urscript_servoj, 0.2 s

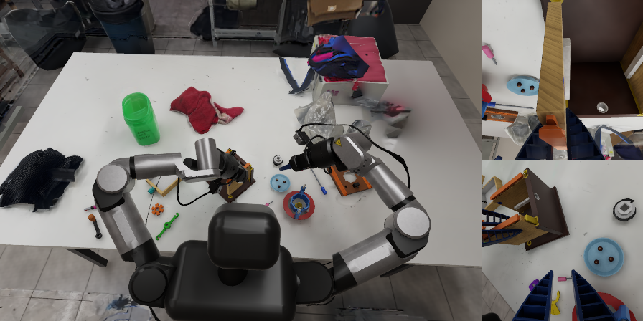R joints -103 -90 80 -95 43 -67 90, 415 -167 179, 19 60 -78, 47 -75 -46, 22. L joints 61 159 91 -110 -83 -52 53, 423 -10 134, 38 -37 -85, 68 73 -1, 12. Camera -130 -32 1051, 55 3 -83, 5 -100 0
servoj([-1.7969, -1.5675, 1.3902, -1.6513, 0.7500, -1.1770, 1.5730]) # right
rq_move(201) # right
servoj([1.0581, 2.7673, 1.5903, -1.9276, -1.4544, -0.9105, 0.9254]) # left
rq_move(225) # left

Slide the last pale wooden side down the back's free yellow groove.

rq_move(197) # right
servoj([1.0651, 2.7709, 1.5835, -1.9315, -1.4652, -0.9027, 0.9188]) # left
rq_move(255) # left
